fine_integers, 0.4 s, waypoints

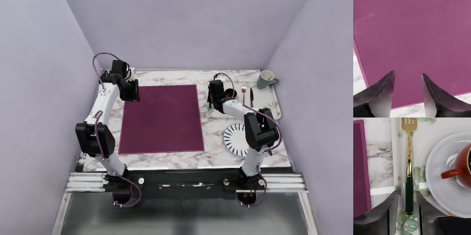R 482 -178 86, 82 -6 -57, -7 -100 -1, 23. L 386 256 191, 46 -18 -87, -5 -98 18, 36. Camera -158 32 947, 49 0 -87, 1 -100 0
48196,-17762,8615,27543,-1066,14489,2289,38554,25572,19062,28698,-58,7038,3577

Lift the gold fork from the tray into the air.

48329,-17515,6940,27532,-1089,14393,2400,38606,25583,19115,28720,-13,7033,3574
